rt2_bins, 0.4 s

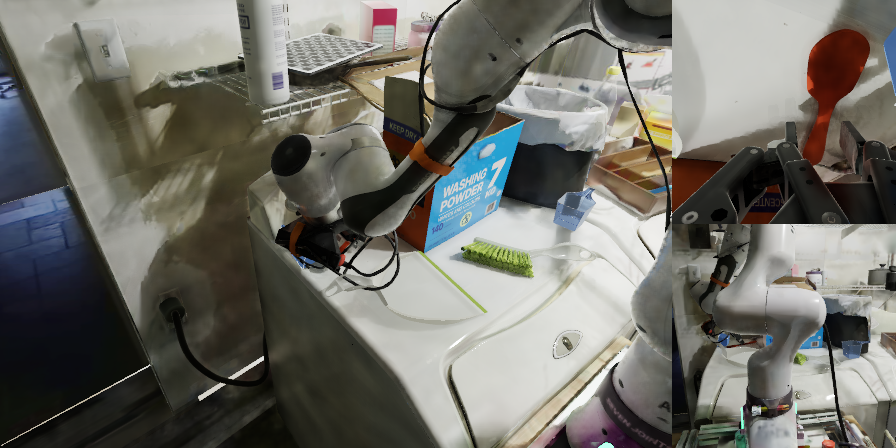R 559 105 26, 24 -51 -83, 93 38 4, 35. Camera 9 529 559, 66 -47 -58, -58 -81 0

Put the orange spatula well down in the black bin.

0 128 128 124 129 128 128 148
